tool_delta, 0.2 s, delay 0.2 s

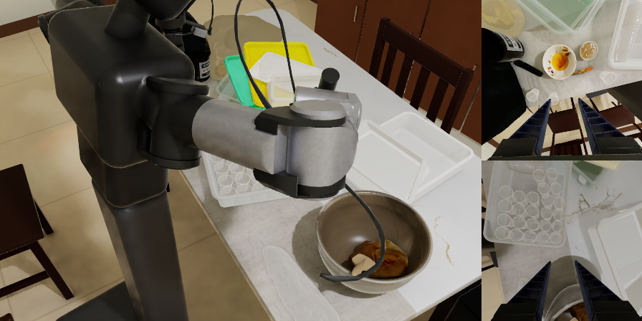R 163 812 821, -3 90 43, 94 -12 31, 49. L -215 820 1269, 3 100 -1, 25 -2 -97, 56. Camera 978, 0 70 72, 100 1 0

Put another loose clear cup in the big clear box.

R500500500500500500499 L489475522497500528499
